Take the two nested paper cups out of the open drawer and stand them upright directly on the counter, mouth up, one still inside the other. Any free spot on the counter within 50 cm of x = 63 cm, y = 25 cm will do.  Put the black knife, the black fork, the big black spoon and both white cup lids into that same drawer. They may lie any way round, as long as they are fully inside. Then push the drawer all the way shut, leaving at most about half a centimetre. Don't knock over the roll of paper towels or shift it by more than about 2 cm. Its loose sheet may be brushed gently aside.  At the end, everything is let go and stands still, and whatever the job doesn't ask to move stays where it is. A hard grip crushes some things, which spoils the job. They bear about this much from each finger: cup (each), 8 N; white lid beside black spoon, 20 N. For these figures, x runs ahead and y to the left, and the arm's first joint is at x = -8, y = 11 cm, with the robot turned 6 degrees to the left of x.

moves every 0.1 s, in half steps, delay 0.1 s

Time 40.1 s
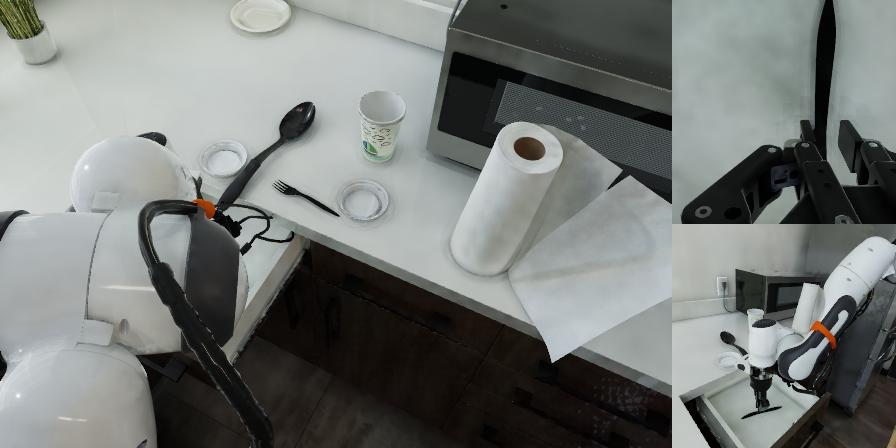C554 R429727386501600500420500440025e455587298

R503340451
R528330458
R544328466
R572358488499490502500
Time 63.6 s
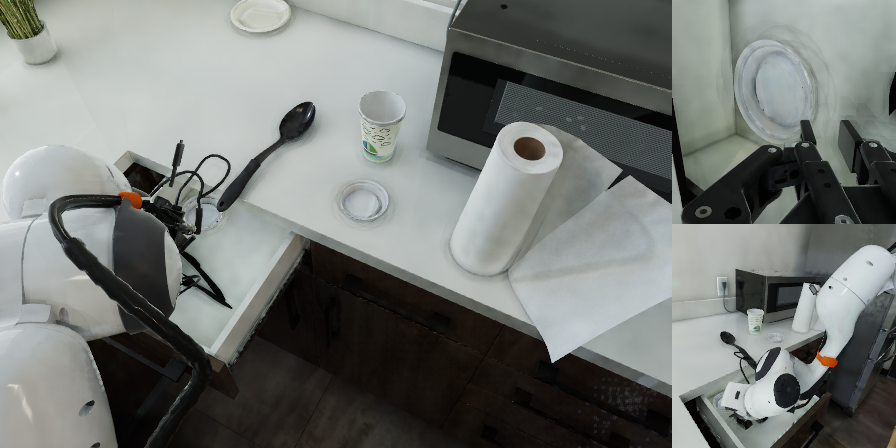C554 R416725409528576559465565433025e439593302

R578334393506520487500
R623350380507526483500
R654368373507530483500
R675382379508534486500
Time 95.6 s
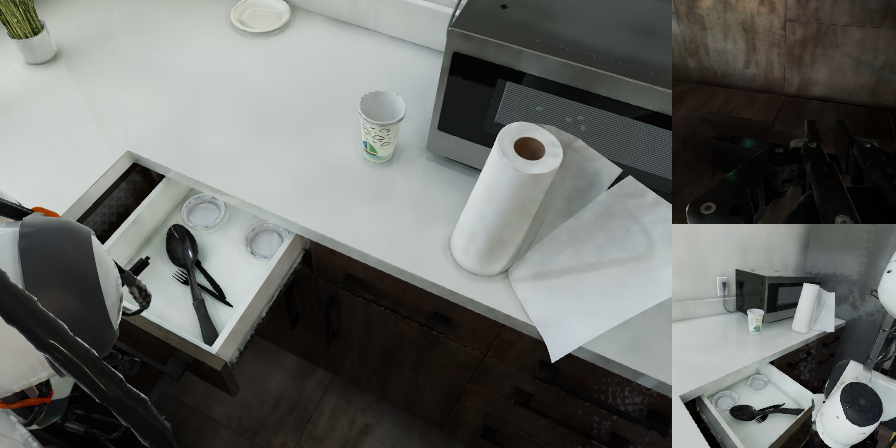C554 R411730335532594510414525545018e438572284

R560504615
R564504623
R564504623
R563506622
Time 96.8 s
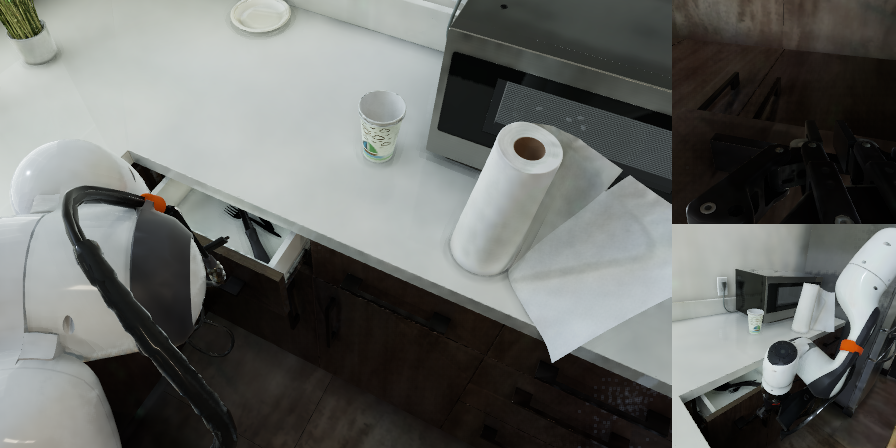C554 R433729377531594511414524545018e448584296

R556512606
R549512596
R538512574
R530512558
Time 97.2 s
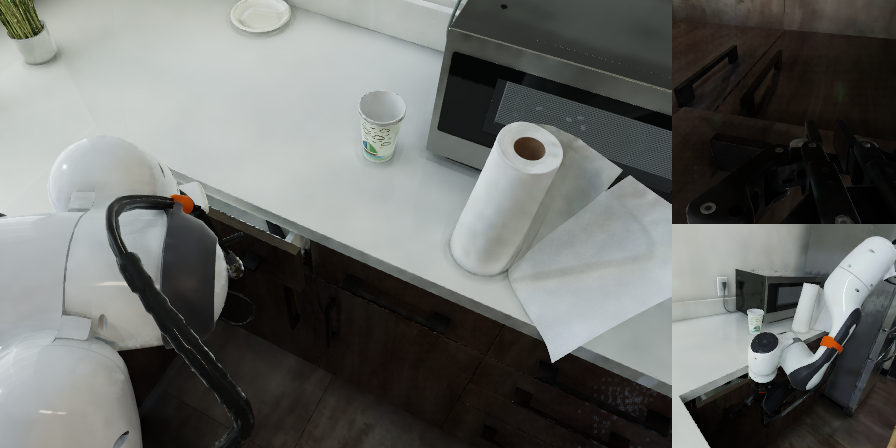C554 R440729390532594511414524545018e451589300

R522512543
R519512536
R518514534
R518512534
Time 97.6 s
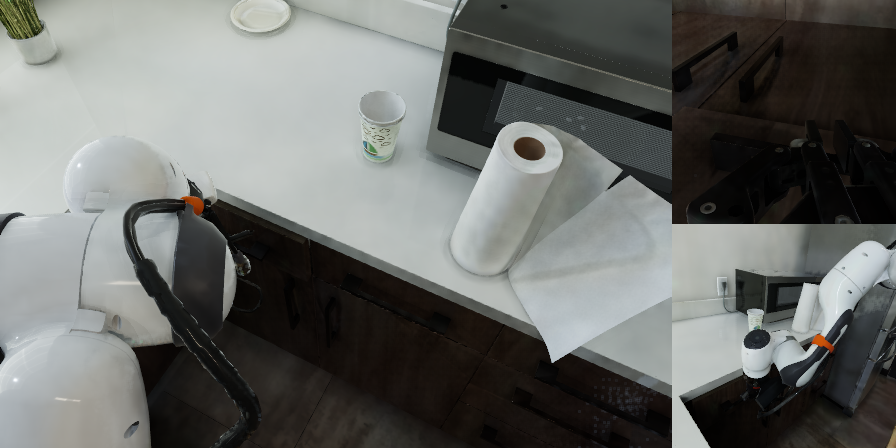C554 R442729396532594511414524545018e452592303

R518512534
R518512534
R516512527
R513512520
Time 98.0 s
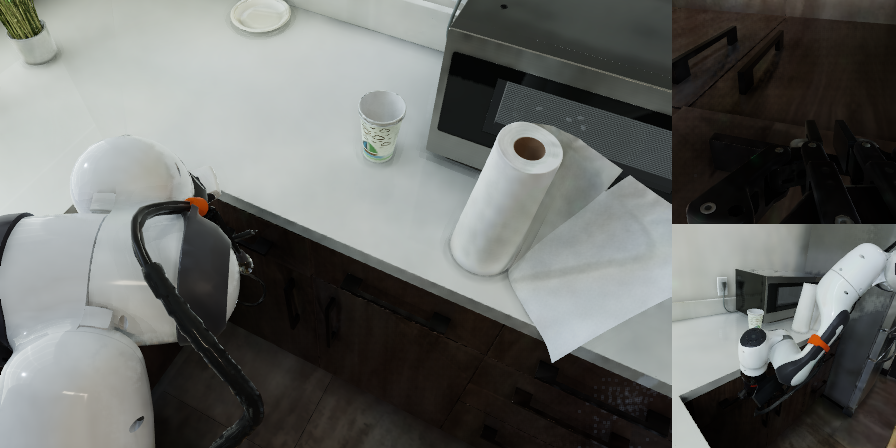C554 R444729399532594511414525545018e452594304

R510512515
R510512511
R508510510
R508510510
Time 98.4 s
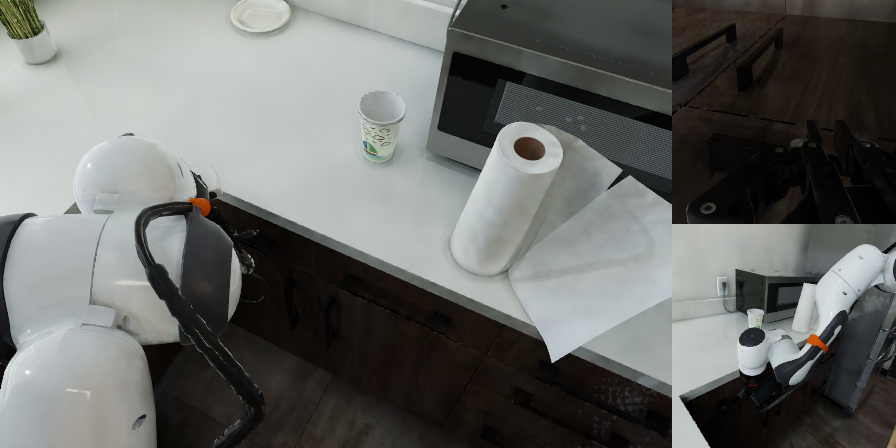C554 R444729400532594511414524545018e452595304

R508510510
R508506510
R506502510
R506498510
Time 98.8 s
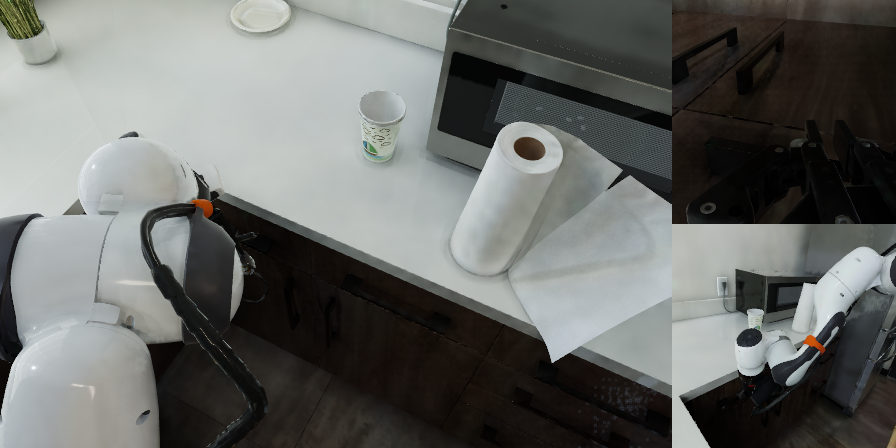C554 R445731400532594509414525545018e452597305

R506496510
R506496510
R506496510
R506496510
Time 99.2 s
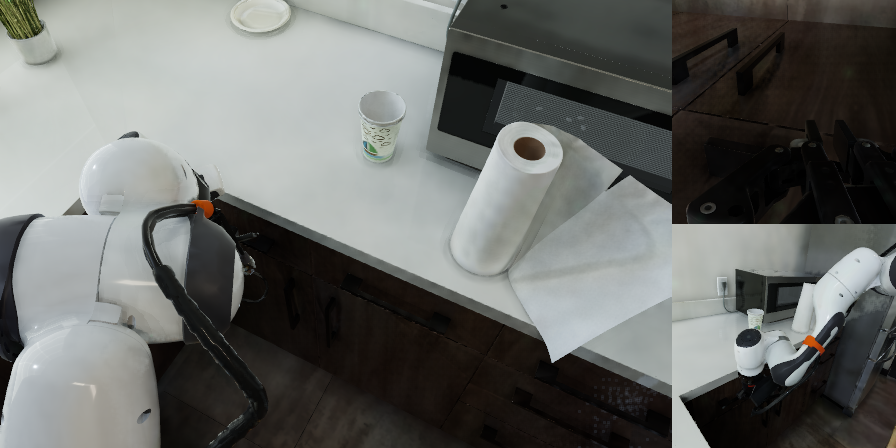C554 R445731400532594508414526545018e452596305

R506496510
R506496510
R506496510
R506496510
R499494496
R492492483
R476482452
R461470421
R451442390502500501540
R449416366502502499540
R459402367502502499540
R470398374502502499540
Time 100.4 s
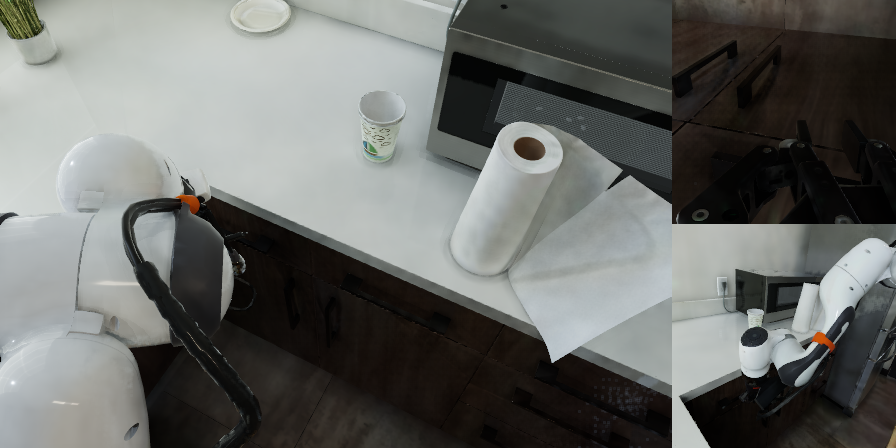C554 R439726392531595508413525544036e451590301

R482418390502504499540
R490440404500504500538
R496468422500506500528
R499486435500506500519
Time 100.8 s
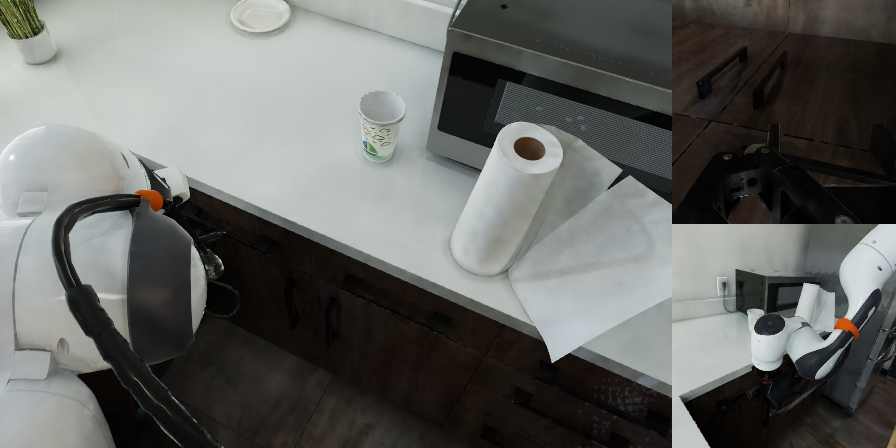C554 R435714384532594510413525543074e449579292

R498496446499506502509
R496500451
R495500455
R495498457
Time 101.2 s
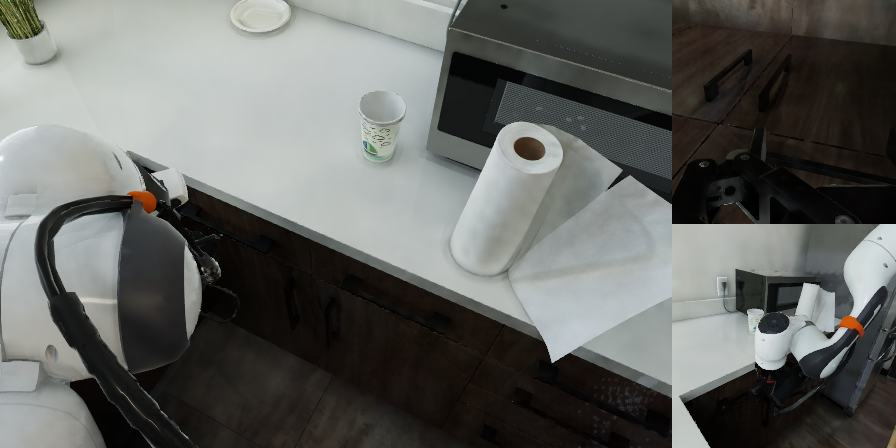C554 R436713382533594510414526543088e449577290

R494498459
R497500464
R499504473
R500508484
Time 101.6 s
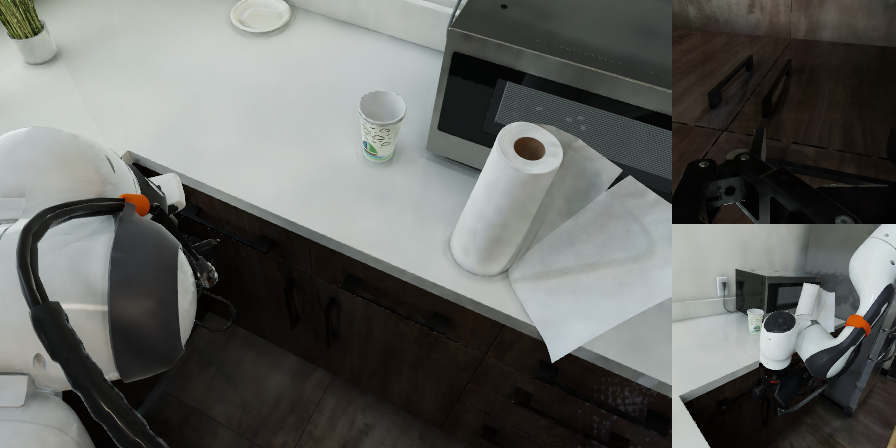C554 R435712378532594510414525545088e449575287

R500508494
R499506502
R498504506
R498502506
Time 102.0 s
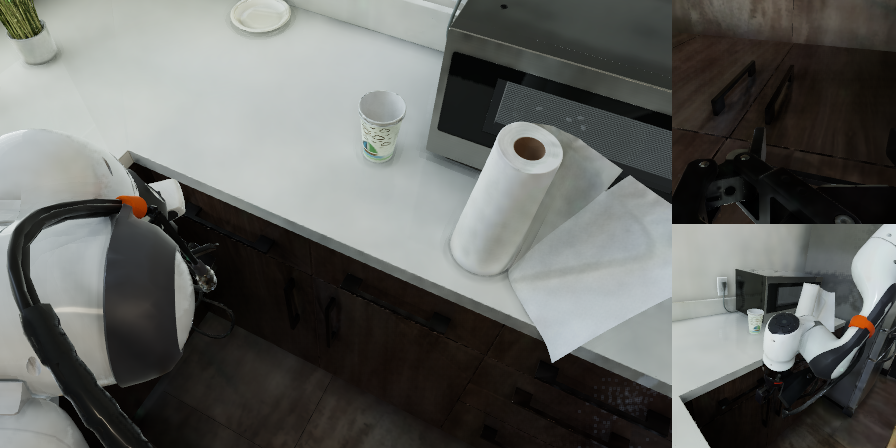C554 R435712376532594510414525545088e449574286

R498502506
R498502506
R498502506
R498502506
R498502506
R498502506
R498502506
R499504504
R499504504
R499506502
R499504502
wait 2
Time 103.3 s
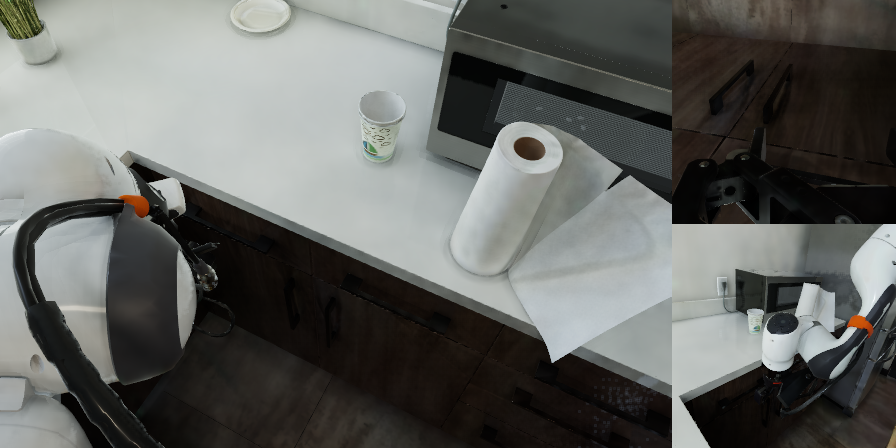C554 R435712377532594509414524545088e449574287

hold
hold
hold
hold
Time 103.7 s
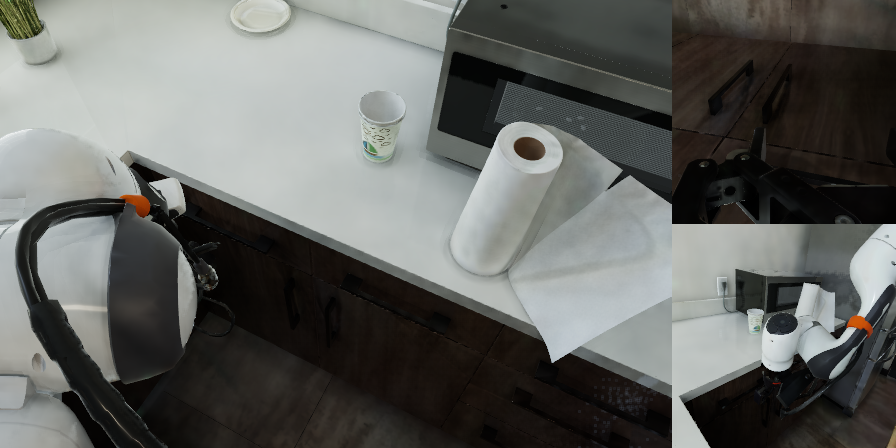C554 R435713377532594509414524545088e449575287

hold
hold
hold
hold
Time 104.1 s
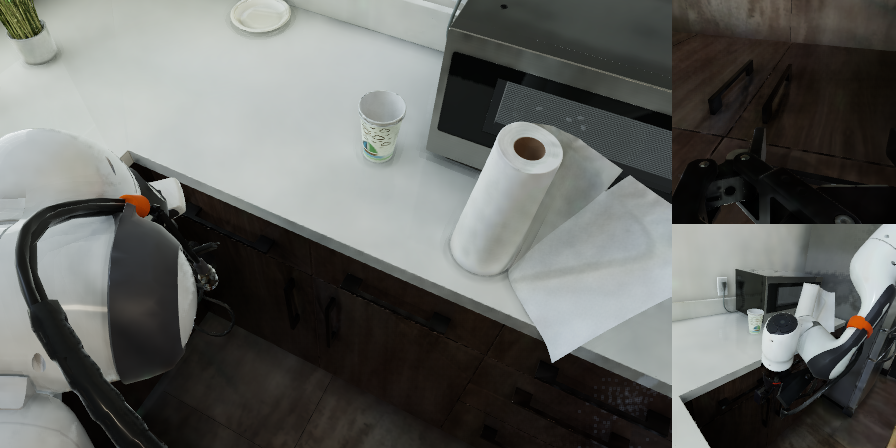C554 R435713377532594509414524545088e449575287

hold
hold
hold
hold
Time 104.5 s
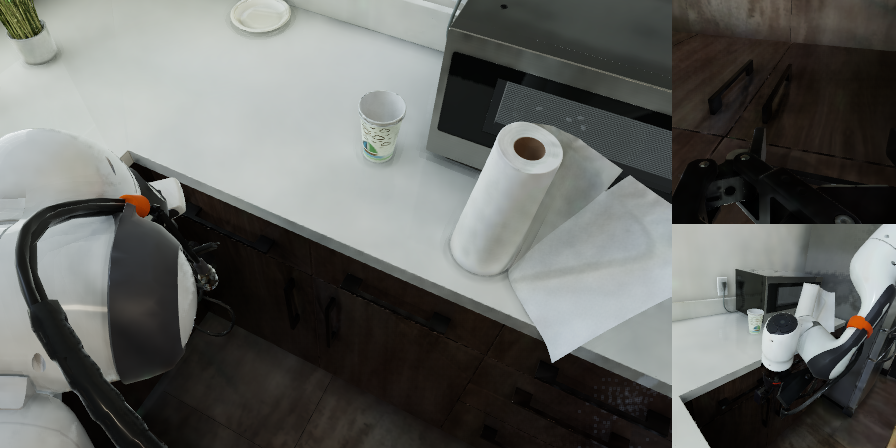C554 R435713377532594509414524545088e449575287

done
